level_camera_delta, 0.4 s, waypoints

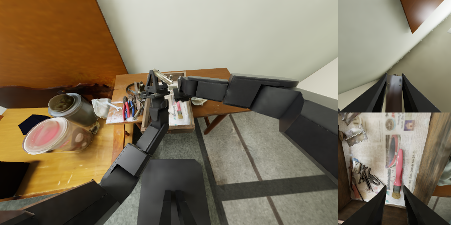R 61 485 375, -13 98 13, 98 11 14, 36. L -58 241 323, -8 -75 66, -61 -48 -63, 30. Base. Camera 574, -1 86 51, 100 1 0

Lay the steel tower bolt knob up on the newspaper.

R499445505497490515502 L504513513491503508470 B500500500
